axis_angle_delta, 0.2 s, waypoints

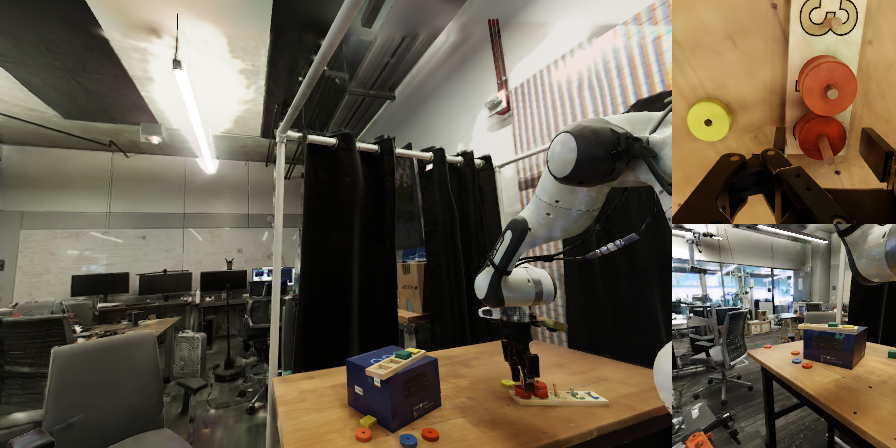R 480 -267 44, 0 0 -100, -87 49 0, 54. Camera -57 508 389, 90 -40 15, -40 -92 -5

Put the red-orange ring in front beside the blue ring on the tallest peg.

position: -0.6 9.1 1.8; rotation: 0.42 -0.18 -0.89 6.4; gripper: 5.4
